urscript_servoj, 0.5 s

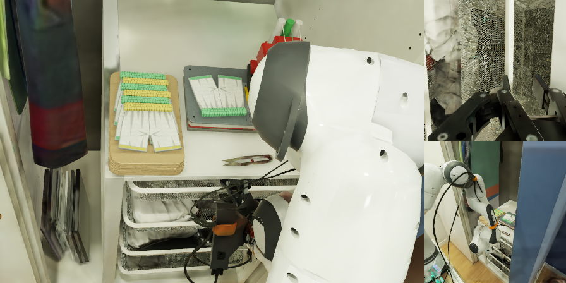R joints -9 39 -12 -142 144 118 -76, 489 -86 -46, 80 23 -55, 56 3 83, 33. Camera -10 184 885, 55 -22 -81, -9 -98 20
servoj([-0.1532, 0.6730, -0.2046, -2.4804, 2.5156, 2.0589, -1.3302])
rq_move(159)

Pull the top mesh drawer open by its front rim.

servoj([-0.1454, 0.7410, -0.1842, -2.4106, 2.5687, 2.0845, -1.3293])
rq_move(160)
